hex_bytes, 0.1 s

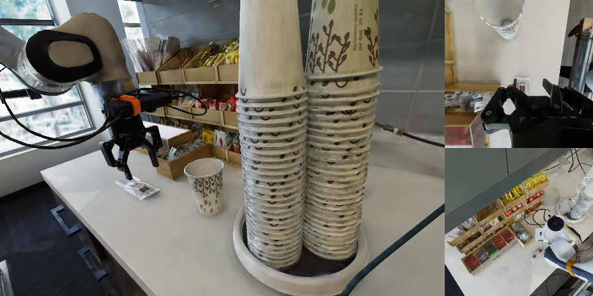R -228 238 481, 10 99 -9, -64 -1 -77, 72. Camera 331, -4 38 92, 99 11 0

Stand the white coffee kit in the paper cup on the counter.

7F27FD80D7FD7C48012F3
